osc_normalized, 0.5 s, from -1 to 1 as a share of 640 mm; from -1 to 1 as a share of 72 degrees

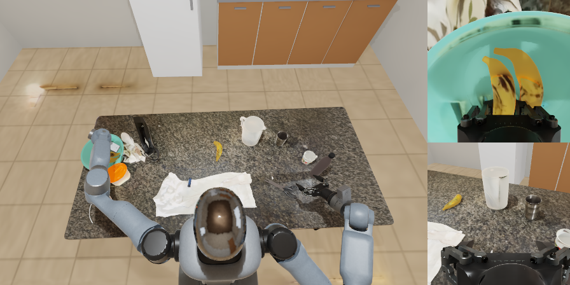R 294 -443 229, 74 34 -58, 39 -92 -4, 103. L 606 686 20, 21 35 -91, -92 39 -6, 37. Camera -91 16 1280, 51 -2 -86, -4 -100 -1

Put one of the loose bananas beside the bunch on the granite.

[0.000, 0.000, 0.000, 0.000, 0.000, 0.000, -1.00, 0.001, 0.000, 0.034, 0.001, 0.003, -0.006, 0.59]
